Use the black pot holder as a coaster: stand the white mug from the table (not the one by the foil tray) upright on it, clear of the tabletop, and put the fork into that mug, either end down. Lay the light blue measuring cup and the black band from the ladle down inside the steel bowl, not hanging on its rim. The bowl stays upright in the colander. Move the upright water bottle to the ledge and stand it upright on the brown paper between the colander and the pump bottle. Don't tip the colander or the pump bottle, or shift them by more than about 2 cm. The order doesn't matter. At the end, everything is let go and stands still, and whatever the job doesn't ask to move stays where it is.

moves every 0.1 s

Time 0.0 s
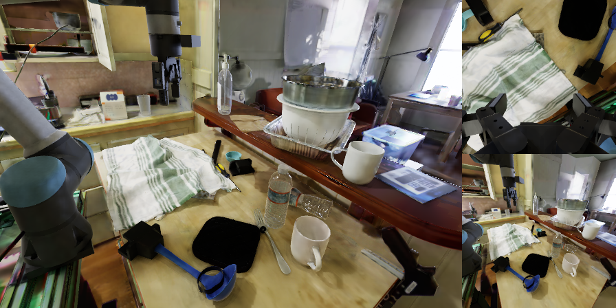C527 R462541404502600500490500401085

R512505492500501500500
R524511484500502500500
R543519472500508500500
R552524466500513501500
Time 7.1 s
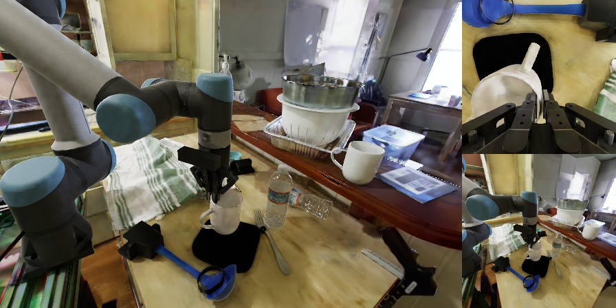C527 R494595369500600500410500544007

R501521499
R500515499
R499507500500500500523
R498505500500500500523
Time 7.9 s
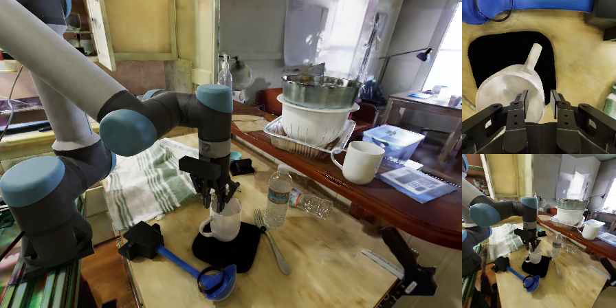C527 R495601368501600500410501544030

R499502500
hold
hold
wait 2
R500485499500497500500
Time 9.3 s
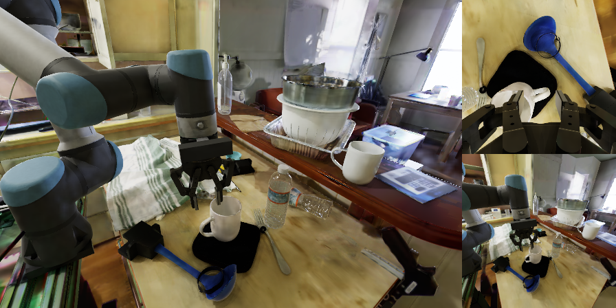C527 R492584348512599492408508463046

R498528459490458497522
R501539463489459498532
R502547464488460498522
R505548474491472499516
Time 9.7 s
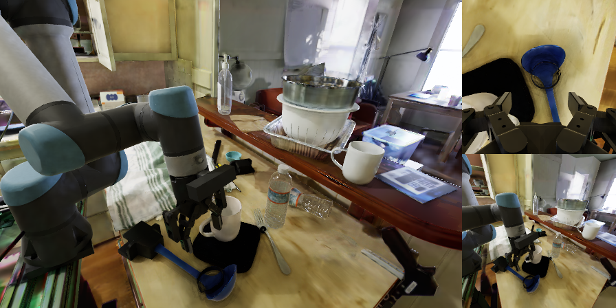C527 R492598335520597487437502422077

R506544482495483500507
R505526493499494500500
R501512497
hold
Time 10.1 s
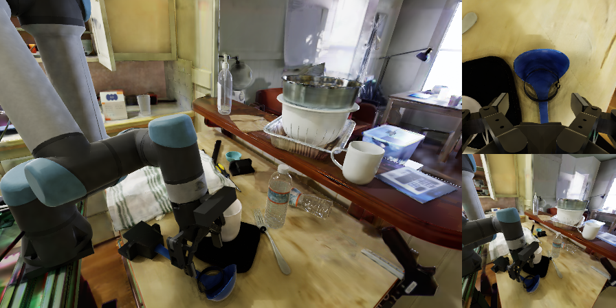C527 R493607332522597486446500416080

hold
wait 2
R500505498500499500500
R500511497500497500500
R500516497500496500500
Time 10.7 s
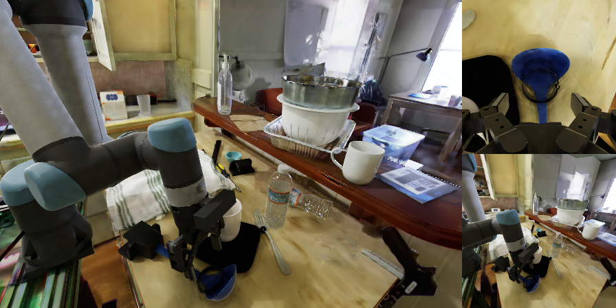C527 R493609331522597487448500415080

R501517497500497500500
R503517498
R503517497
R503517498
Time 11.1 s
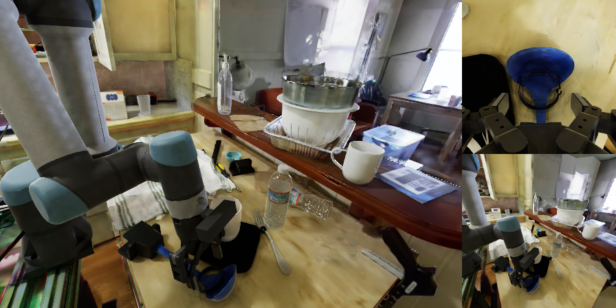C527 R494615330522597487449500414080

R503517498
R503514499
R502512500
R501506501500500500460
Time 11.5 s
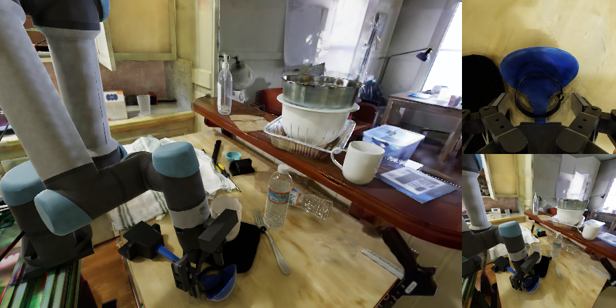C527 R495620329522597487449500414080

R500502501500500500460
R500500501500500500460
R500500501500499500460
R500501501500499500460
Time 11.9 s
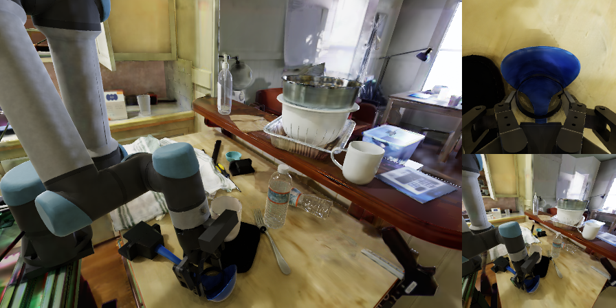C527 R495620329523596487449500414057

R499501501500500501460
R499501501500500501460
hold
hold
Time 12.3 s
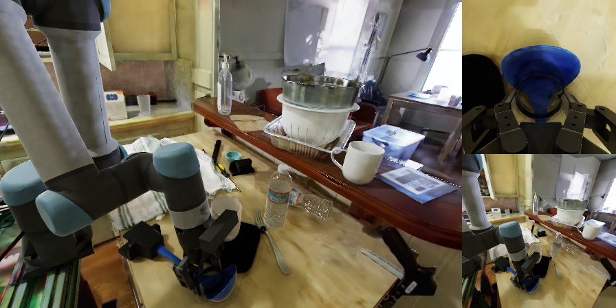C527 R495620329522597487449500414057

hold
R497486504
R495470506500499500490
R497446513500496500490
